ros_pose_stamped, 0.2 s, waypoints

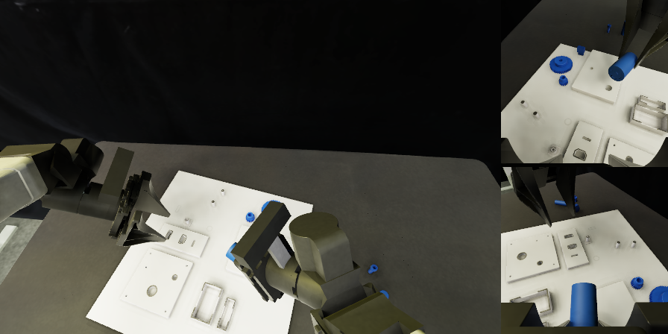R 346 0 92, 42 72 -55, 86 -50 0, 29. L 405 191 97, 12 -83 -55, -98 -17 4, 53. Camera 198 -25 569, 62 9 -78, 10 -99 -3
right_pose: {position: {x: 0.3459, y: -0.0004, z: 0.0920}, orientation: {x: -0.763, y: -0.438, z: -0.411, w: 0.238}}
right_gripper: {position: 0.0294}
left_pose: {position: {x: 0.4045, y: 0.1912, z: 0.0974}, orientation: {x: 0.679, y: -0.560, z: 0.350, w: 0.319}}
left_gripper: {position: 0.0528}

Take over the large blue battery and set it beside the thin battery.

right_pose: {position: {x: 0.3529, y: 0.0059, z: 0.1008}, orientation: {x: -0.705, y: -0.513, z: -0.398, w: 0.286}}
right_gripper: {position: 0.0000}
left_pose: {position: {x: 0.3932, y: 0.1545, z: 0.1125}, orientation: {x: 0.636, y: -0.618, z: 0.331, w: 0.321}}
left_gripper: {position: 0.0523}
